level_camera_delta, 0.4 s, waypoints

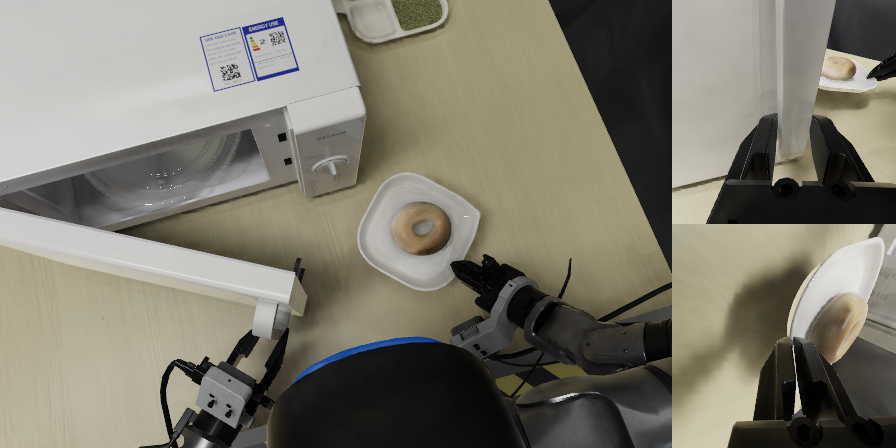R 164 645 104, -51 68 52, -60 -72 35, 3. L -75 596 20, 47 19 86, 88 0 -48, 23. Camera 708, 0 97 25, 100 0 0

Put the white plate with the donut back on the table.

R530508490495517498497 L509500529499496501477
